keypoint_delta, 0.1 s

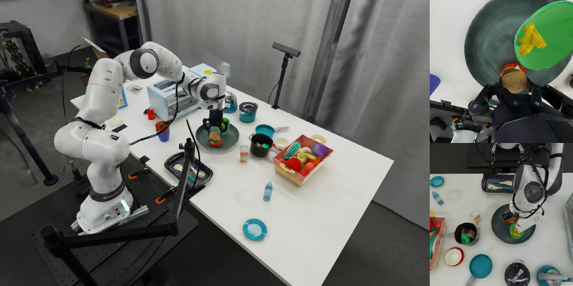R 2 926 1103, -4 96 -27, 97 -2 -23, 65. Camera 977, 0 66 75, 100 0 0

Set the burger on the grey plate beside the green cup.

R498501504538500498459503517
